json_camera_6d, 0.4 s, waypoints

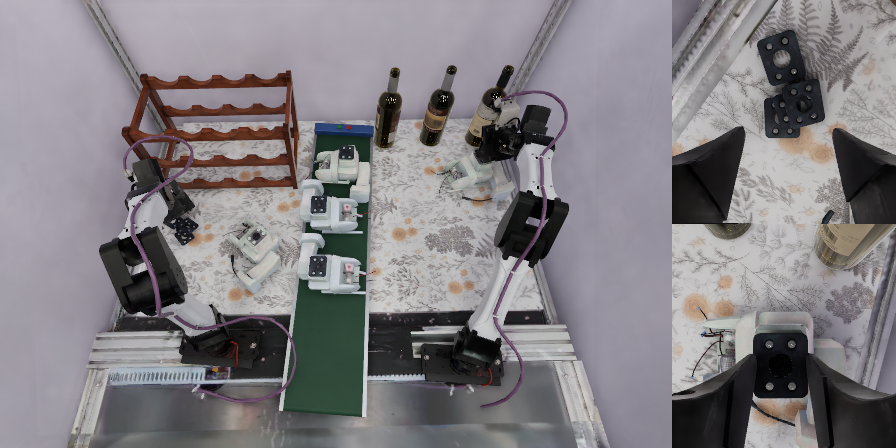R 448 -218 1098, -20 -31 93, 97 -21 14, 43. L -461 -20 1034, -37 4 93, 75 -58 32, 75. Camera 987, 0 -48 -88
{"right": {"position": [0.448, -0.218, 1.098], "rotation": [-0.156, -0.928, -0.339, 0.967, -0.214, 0.139], "gripper": 0.043}, "left": {"position": [-0.461, -0.020, 1.034], "rotation": [-0.552, -0.814, -0.182, 0.749, -0.579, 0.322], "gripper": 0.075}}

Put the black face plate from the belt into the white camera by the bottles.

{"right": {"position": [0.448, -0.221, 1.096], "rotation": [-0.162, -0.922, -0.352, 0.966, -0.221, 0.134], "gripper": 0.036}, "left": {"position": [-0.461, -0.020, 1.034], "rotation": [-0.552, -0.814, -0.182, 0.749, -0.579, 0.322], "gripper": 0.075}}
